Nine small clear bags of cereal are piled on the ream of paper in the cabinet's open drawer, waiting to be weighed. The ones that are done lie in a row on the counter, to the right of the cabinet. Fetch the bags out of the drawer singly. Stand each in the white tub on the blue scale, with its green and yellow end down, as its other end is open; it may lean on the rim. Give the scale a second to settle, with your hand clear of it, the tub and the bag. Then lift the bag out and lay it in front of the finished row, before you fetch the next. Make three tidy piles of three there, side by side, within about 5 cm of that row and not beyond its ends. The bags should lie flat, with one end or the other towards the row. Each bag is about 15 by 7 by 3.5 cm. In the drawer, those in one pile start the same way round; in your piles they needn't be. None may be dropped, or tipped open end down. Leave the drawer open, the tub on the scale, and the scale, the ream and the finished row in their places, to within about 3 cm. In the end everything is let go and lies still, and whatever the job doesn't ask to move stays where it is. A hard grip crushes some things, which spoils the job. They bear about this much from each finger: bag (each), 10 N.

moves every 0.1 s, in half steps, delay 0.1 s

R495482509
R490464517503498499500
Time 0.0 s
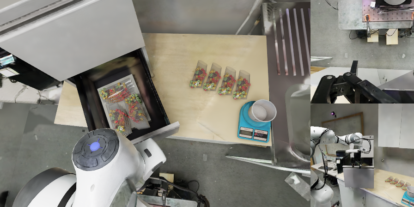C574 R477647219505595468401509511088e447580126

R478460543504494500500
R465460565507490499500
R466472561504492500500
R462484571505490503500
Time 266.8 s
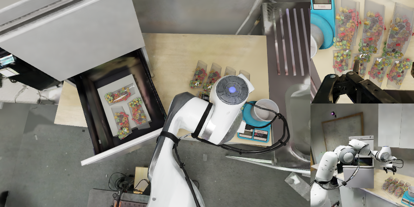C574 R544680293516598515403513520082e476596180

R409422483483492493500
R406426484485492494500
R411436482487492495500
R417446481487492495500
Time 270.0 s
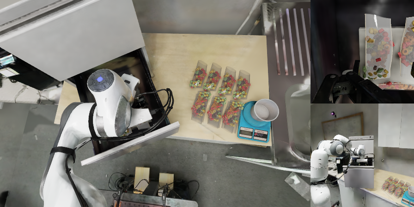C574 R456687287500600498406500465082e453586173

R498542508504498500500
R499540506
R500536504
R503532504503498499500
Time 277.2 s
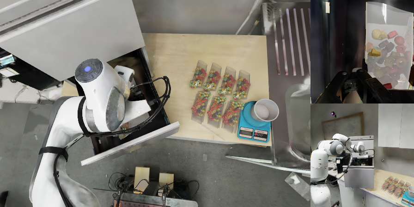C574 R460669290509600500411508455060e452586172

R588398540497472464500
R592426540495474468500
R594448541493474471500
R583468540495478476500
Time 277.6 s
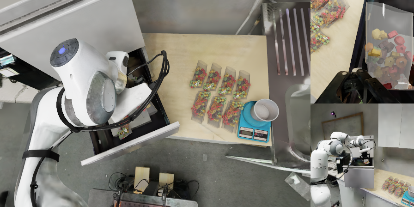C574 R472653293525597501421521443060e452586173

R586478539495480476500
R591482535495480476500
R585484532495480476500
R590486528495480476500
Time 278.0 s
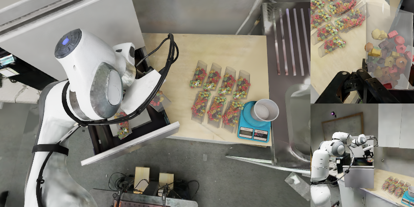C574 R484649296534594501429527435060e454587175

R593486527495480476500
R589490525494480478500
R594494525494480478500
R599498528497478477500
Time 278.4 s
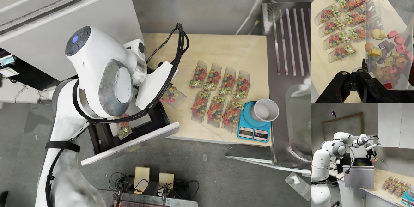C574 R497646296543590501438530427060e455588176

R592500529498480478500
R594504528497480477500
R596506524497478477500
R588508522496480479500
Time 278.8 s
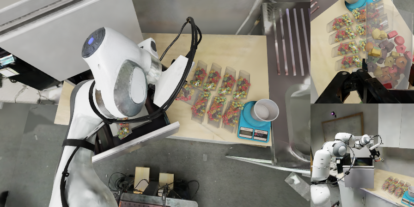C574 R510645297551586502448532421060e457589177

R592510520496478479500
R596512517494478478500
R588512515496480479500
R591514514496480479500
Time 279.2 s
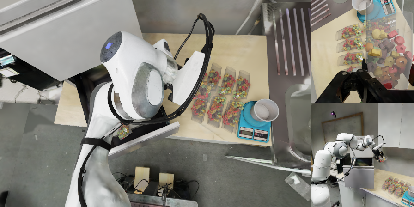C574 R524645297557582503457533416060e460590178

R592516513494478478500
R584516513494478478500
R587518512494478478500
R590518512494478478500
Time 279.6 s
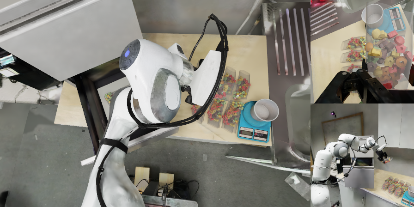C574 R537646297564577505467533411060e463590178

R583518512495480481500
R585520511493480480500
R587522512493478480500
R580522513492480482500
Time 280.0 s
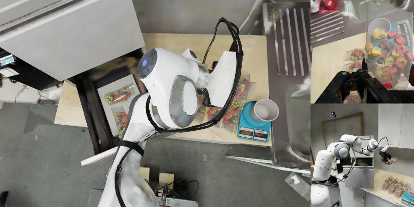C574 R551647296570571507477531408060e465591178

R583526512492480482500
R584526513491478479500
R579526515492480482500
R579530515492480482500
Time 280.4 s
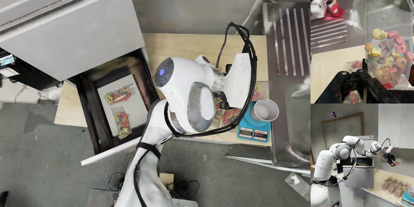C574 R564649294575566508485528405060e469593179

R583530515490480481500
R575528517492480482500
R579530519492480482500
R584532522490478481500
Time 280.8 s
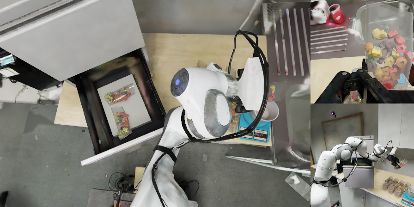C574 R576652292579561510493524403060e473595181

R579530524492480482500
R582534526492480482500
R584536527490480481500
R577534527492480482500
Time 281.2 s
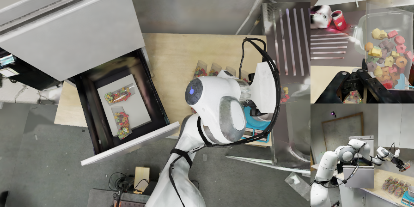C574 R589656291583555512501519402060e477599183

R578540528492480482500
R581542527490480481500
R574540528491482483500
R575546531491482483500
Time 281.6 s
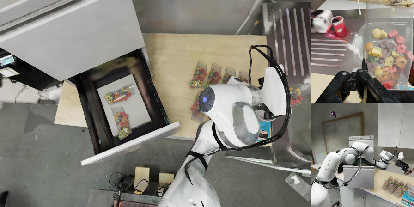C574 R601660290586549513508514401060e483604186

R575552533489480482500
R570550535491482483500
R568562534491482483500
R563570535493482484500
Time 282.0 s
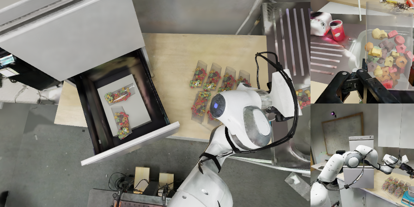C574 R612666289589544514512507401060e488611189

R553570537493482487500
R537584537497486489500
R525592537500488491500
R509576537501488494500
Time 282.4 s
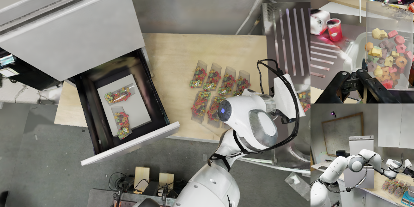C574 R620676289590540515516502401060e493619192

R495574536503488495500
R485572535505490496500
R480576532505490496500
R473582531504492497500
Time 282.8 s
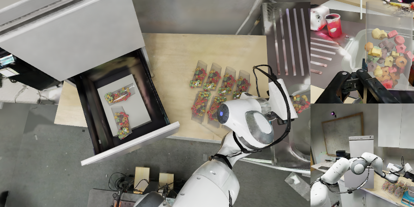C574 R621686289591539516517502401060e495624194

R473586528503492499500
R472588525503492499500
R477566524503492499500
R478560522504492497500
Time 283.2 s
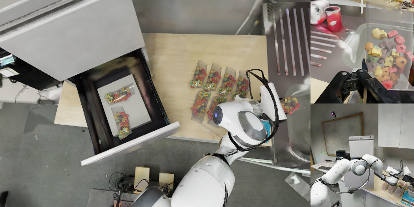C574 R619696290591539516517502401060e494628197

R478554522504492497500
R478550522504490497500
R478550522503492499500
R478548522503492499500
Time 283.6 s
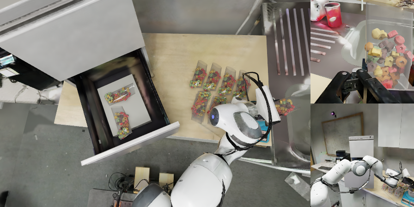C574 R618701290591538516517502401060e494630198

R478544522502492501500
R480540523503492499500
R486534520503492499500
R494532519503492499500
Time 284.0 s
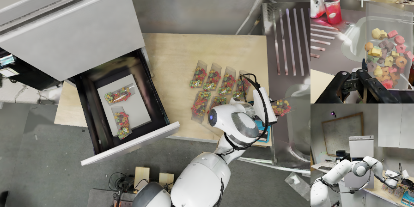C574 R617705290591539516517502401060e494632199

R499530518501492498500
R498526520503490499500
R494524522503490499500
R492522523503490499500
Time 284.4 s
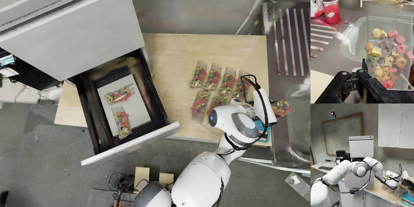C574 R619706289591538516517501401060e495633199

R489522524502490501500
R487522523503490502500
R487522523503490502500
R490520517502492501500
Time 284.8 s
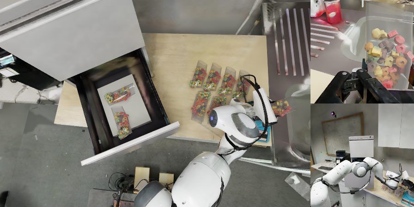C574 R618707291590539518519502402060e495634199

R493514512
R495506509
R497498505
R498496503
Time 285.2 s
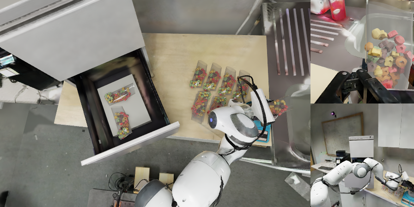C574 R617709292590539520521503402060e495635200

R500496500
hold
hold
hold
